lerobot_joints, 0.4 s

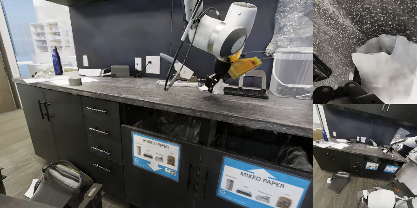R joints -44 58 24 -70 0 152 -79, 785 -353 66, 51 6 -86, -61 73 -31, 70. Camera 34 -242 223, 92 21 -32, 23 -97 1
{"j1.pos": -43.6, "j2.pos": 58.1, "j3.pos": 24.3, "j4.pos": -70.5, "j5.pos": -0.2, "j6.pos": 151.8, "j7.pos": -79.3, "grip.pos": 79}

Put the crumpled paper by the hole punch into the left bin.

{"j1.pos": -42.7, "j2.pos": 51.2, "j3.pos": 21.7, "j4.pos": -81.6, "j5.pos": -0.4, "j6.pos": 157.5, "j7.pos": -72.9, "grip.pos": 33}
